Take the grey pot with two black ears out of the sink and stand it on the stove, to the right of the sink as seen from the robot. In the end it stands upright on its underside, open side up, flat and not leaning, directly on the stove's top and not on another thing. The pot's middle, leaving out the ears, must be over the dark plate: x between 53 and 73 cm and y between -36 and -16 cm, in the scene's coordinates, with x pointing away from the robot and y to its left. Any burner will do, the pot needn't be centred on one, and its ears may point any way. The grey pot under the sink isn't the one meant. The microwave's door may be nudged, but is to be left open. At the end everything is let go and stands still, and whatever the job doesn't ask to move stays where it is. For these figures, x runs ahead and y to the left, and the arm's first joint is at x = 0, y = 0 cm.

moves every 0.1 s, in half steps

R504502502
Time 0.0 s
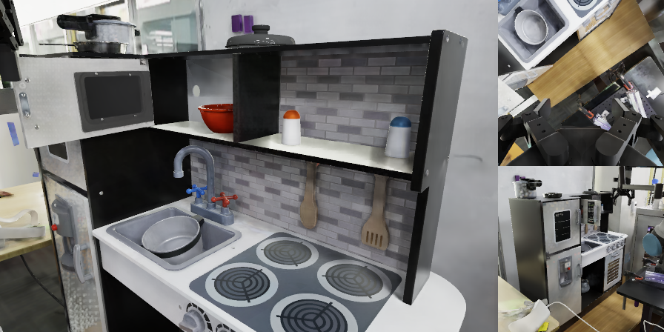C515 R424503356501600503519502402085

R517512511
R534526524502498496500
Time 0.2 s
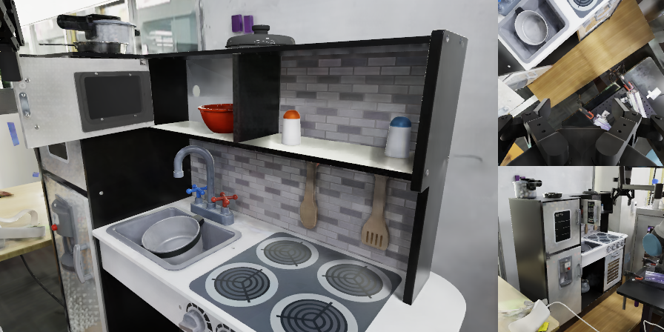C515 R424503357501600503519502402085

R557542542502496494500
R578564560505494492500
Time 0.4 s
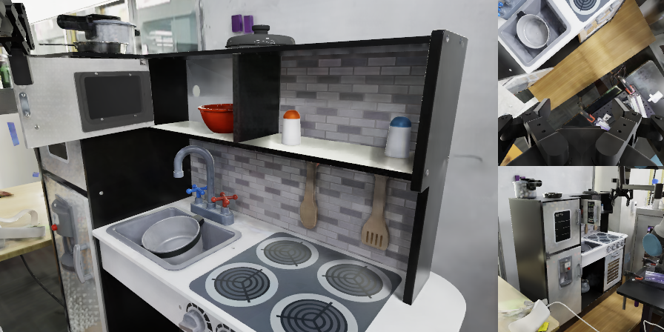C515 R428505359503600503519503402085

R595584575505492492500
R608606588507492490500
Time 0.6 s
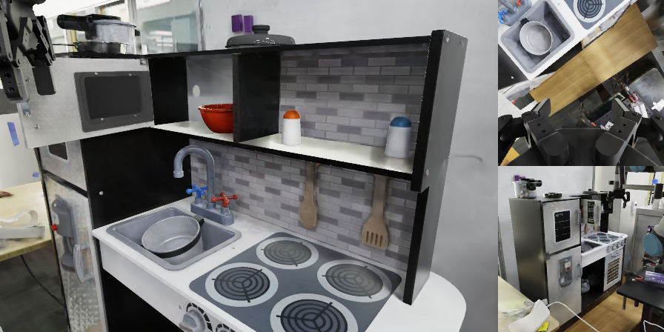C515 R434509363505600505521503402085

R615626598507490488500
R617644606509490489500
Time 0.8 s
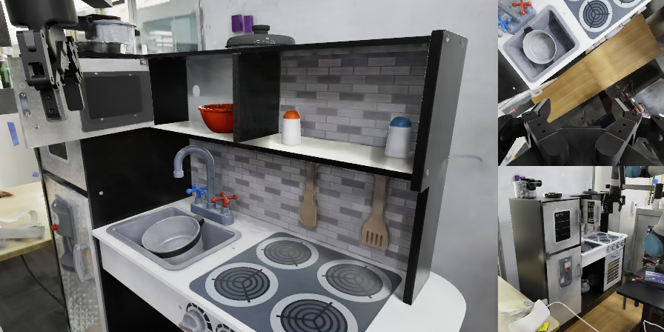C515 R441516369507600506523504403085

R613660610509488487500
R603672611511488487500
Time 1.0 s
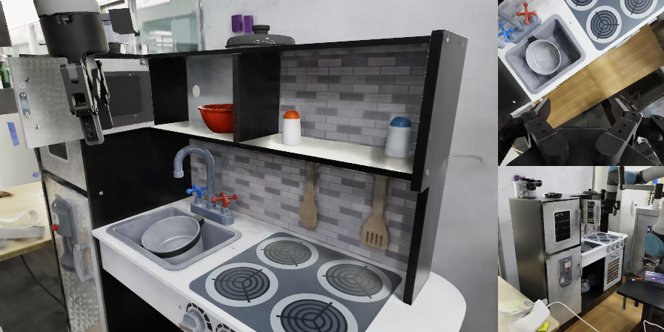C515 R448525376510599508525506403085

R591682609511488487500
R577686604511488487500
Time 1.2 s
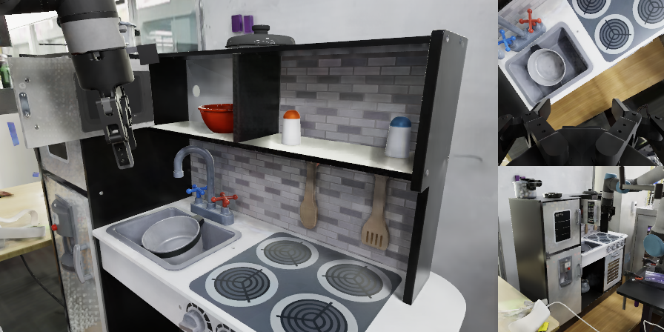C515 R455536383513599511528507404085

R564686595509488487500
R548682586509488487500
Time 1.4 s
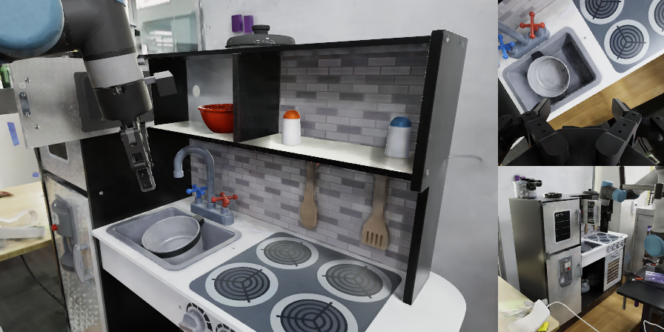C515 R459546389516598514530508405085

R533674574509488487500
R520662564509488489500
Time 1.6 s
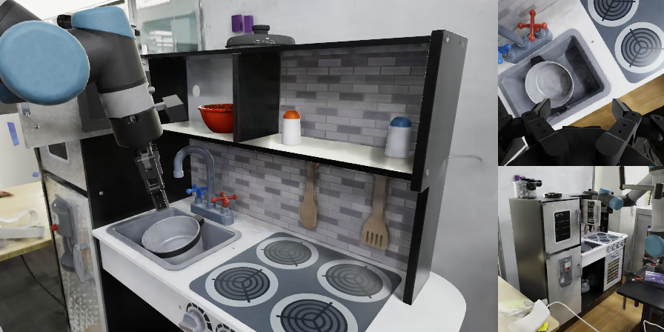C515 R462557394518597516533509406085

R510646553509490491500
R501626540507492492500
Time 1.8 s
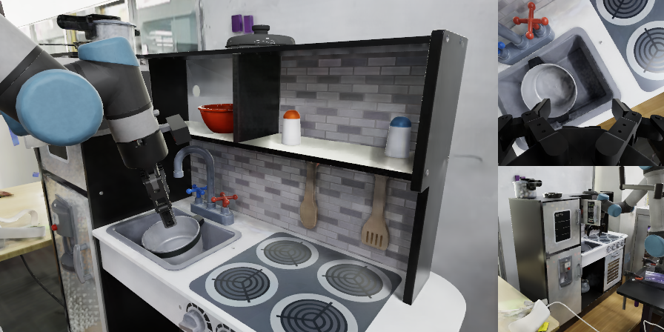C515 R463565397520596518535510407085

R498604530504494494500
R495576520502494496500
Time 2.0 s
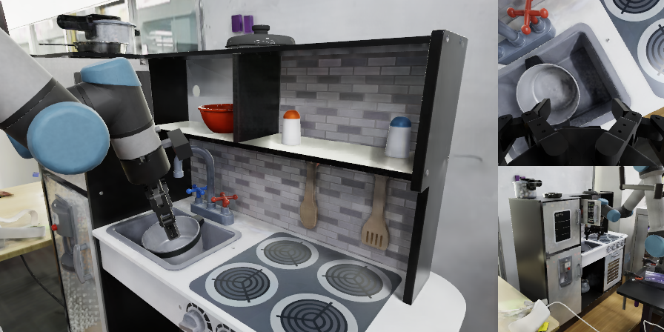C515 R464572399522596520536511407085

R493552512
R494532506
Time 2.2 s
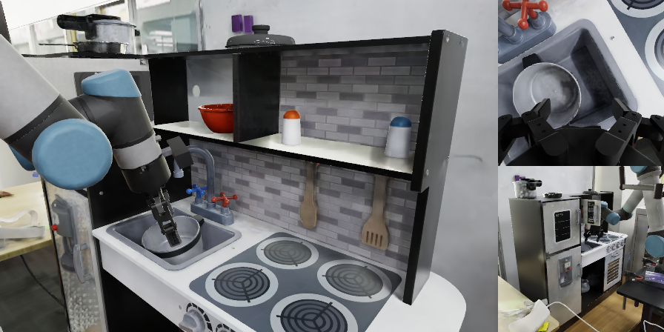C515 R463575400522595521537511408085

R494520502
R494512500
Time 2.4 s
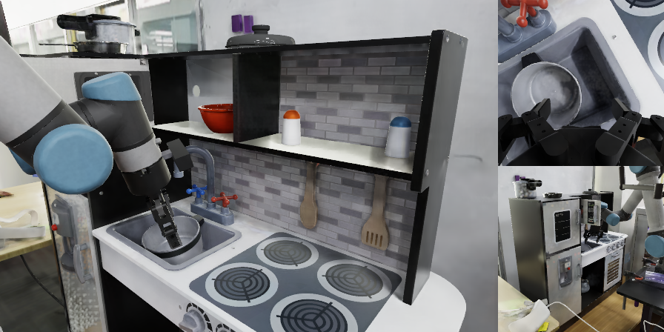C515 R463576400522595521538511408085

R494510500
R494508500
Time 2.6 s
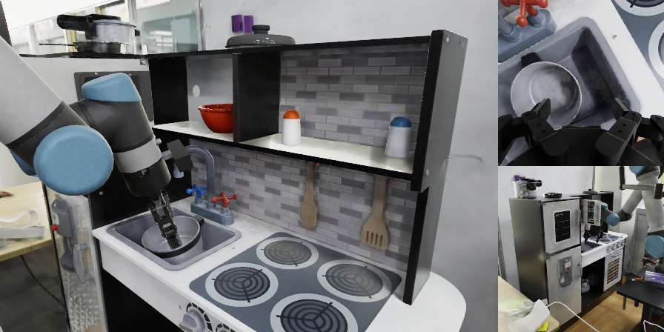C515 R463576401522595521538511408085

R494506500
R494504500
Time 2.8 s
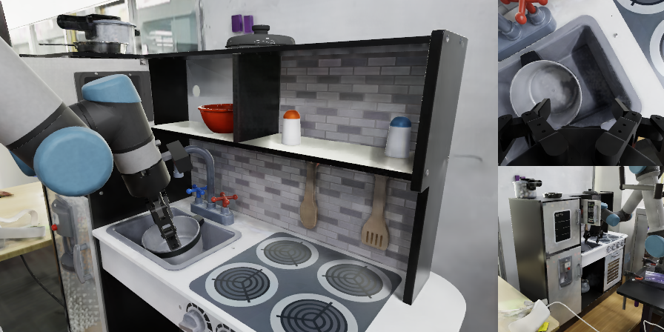C515 R463577401522595521538511408085

R496502498
hold
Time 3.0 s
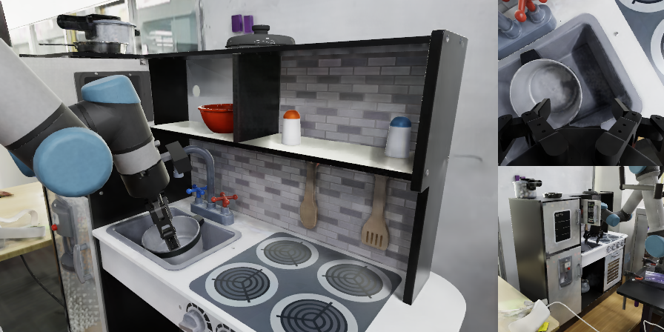C515 R463577400522595520538511408085

hold
hold
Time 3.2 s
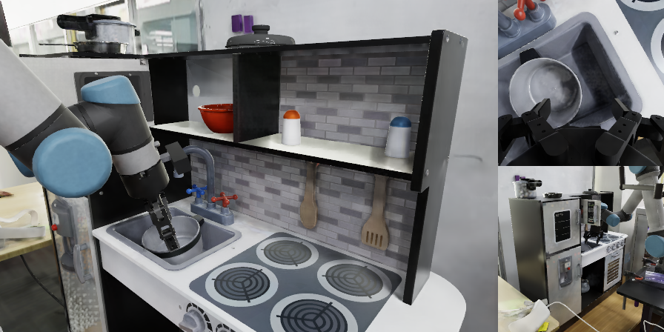C515 R462577400522596520538511408085

hold
hold
R504510502500502498460
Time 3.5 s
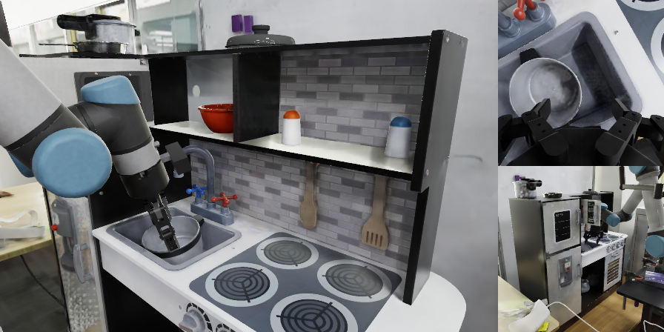C515 R462577400522596520538511408085

R506520506500502498460
R507532509500502498460
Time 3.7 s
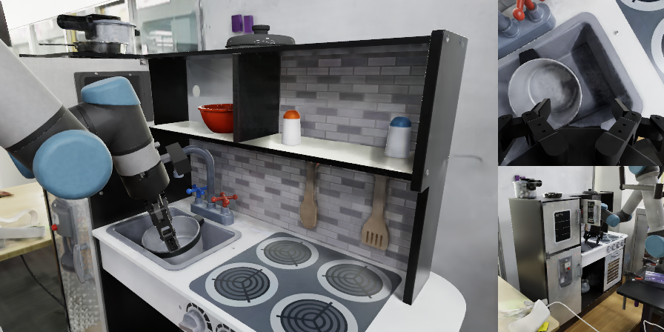C515 R463578400522595520538511408077

R507542509
R507546511498500496464
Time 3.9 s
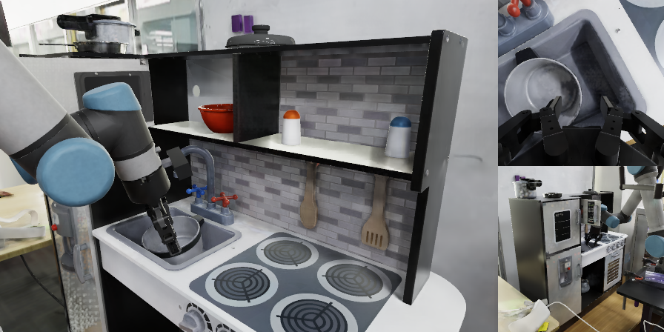C515 R463580401522595520537511408055

R507536509498500496479
R509536509498500496489
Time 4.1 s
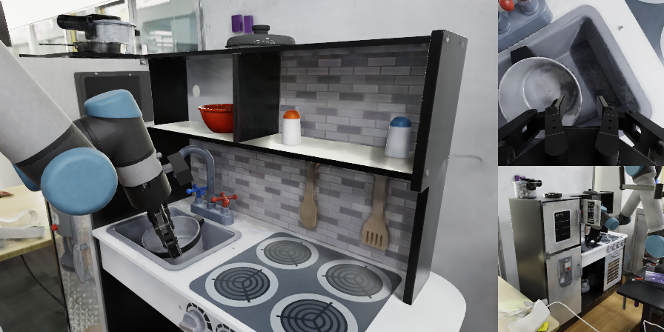C515 R463583401523595520538510408040

R509536511500500498489
R511538511
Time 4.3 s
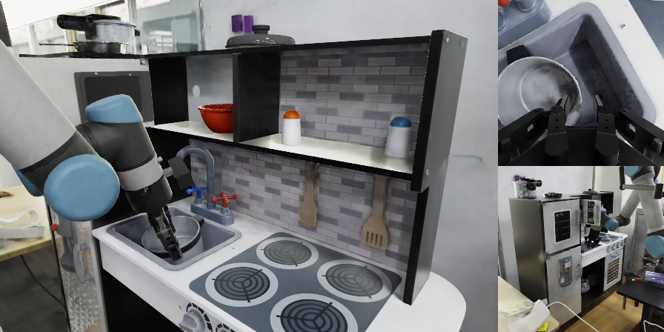C515 R464585402524595520538510408034

R511538511
R511538511
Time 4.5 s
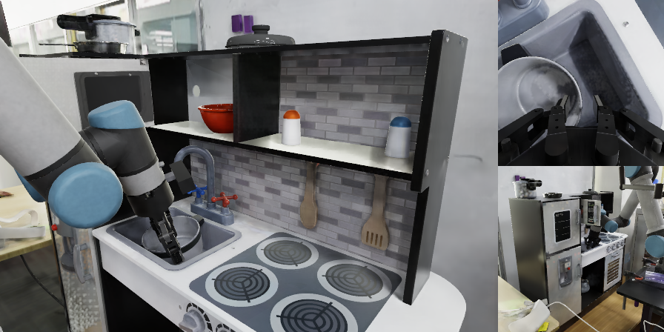C515 R464587402524595520538510408034

R509532509
R509528509
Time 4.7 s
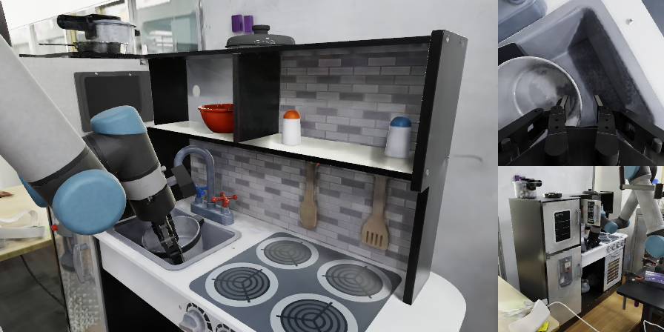C515 R465589403524595520538510408034

R508518507500500500466
R506512506500500500466
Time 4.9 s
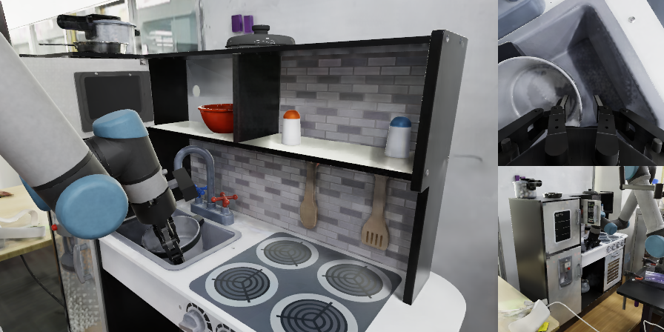C515 R465591403523595520538510408034

R504506504500500500466
R502502504
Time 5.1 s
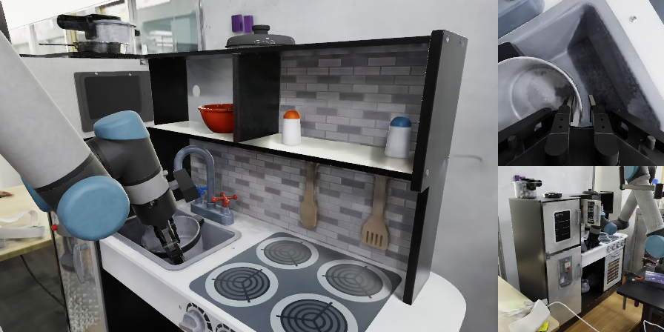C515 R465591403523595520538510408013

R502500502500500498481
R502500502500500498494
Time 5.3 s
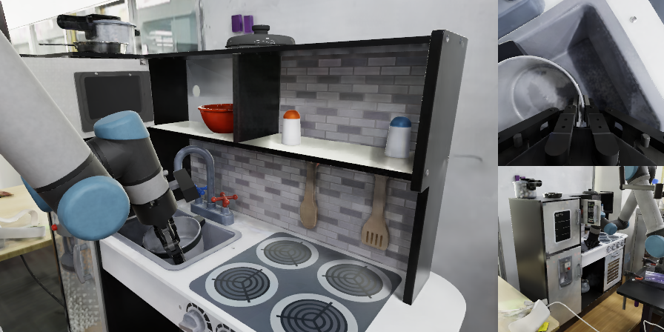C515 R465591403524595520538510408006

R502500502500500500494
R500500502500500500494
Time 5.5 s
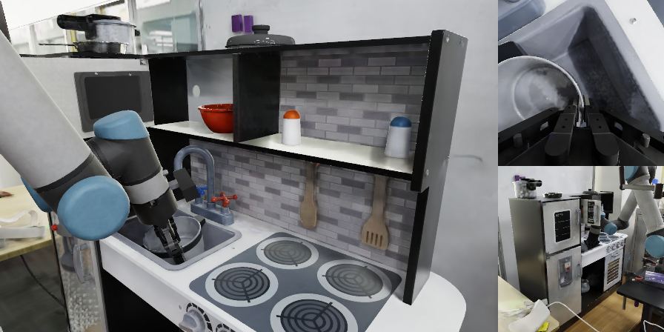C515 R465591403524595520538510408006

R500482500
R502464500
R507438490
